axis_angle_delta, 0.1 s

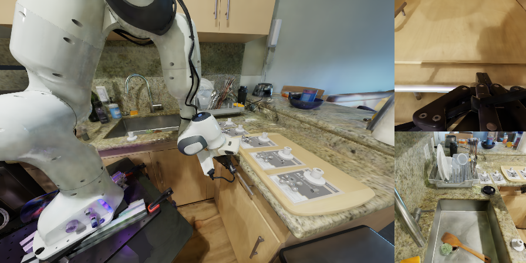R 472 -280 87, 38 -28 -88, 58 81 -1, 0. Camera 41 -440 534, 66 60 -46, 66 -75 -2

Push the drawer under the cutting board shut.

position: 1.0 -0.2 -0.9; rotation: 0.32 0.26 0.91 0.9
